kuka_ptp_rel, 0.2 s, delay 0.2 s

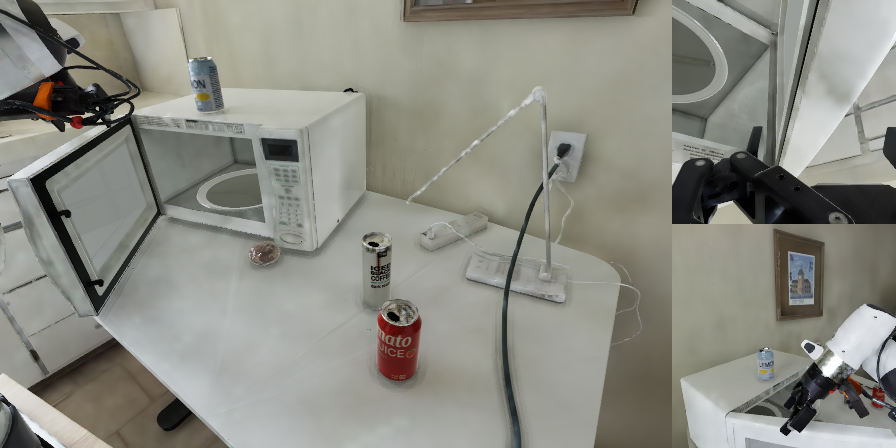R joints 36 2 5 -135 -31 174 32, 459 451 320, 48 38 -79, -62 78 0, 88. Camera 10 -386 504, 76 42 -49, 46 -89 -5

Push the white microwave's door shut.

PTP_REL {A1 -1.79, A2 0.29, A3 -2.78, A4 -1.28, A5 0.92, A6 0.22, A7 0.97}
GRIP(48.7)
